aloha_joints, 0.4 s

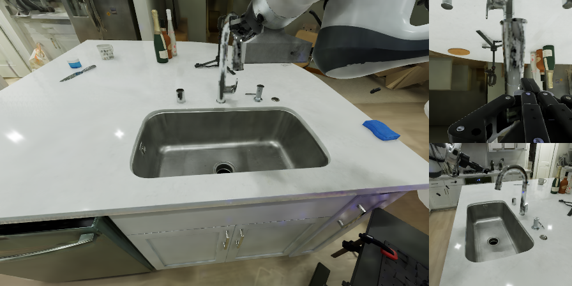R joints 7 9 -1 -97 -65 138 81, 763 -22 1171, 70 -53 -48, 61 80 0, 3. Camera 445 428 1277, 49 -53 -69, -71 -70 3
[0.122, 0.152, -0.010, -1.687, -1.138, 2.402, 1.417, 0.03]

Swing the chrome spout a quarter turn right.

[0.096, 0.281, -0.063, -1.537, -1.180, 2.474, 1.414, 0.68]
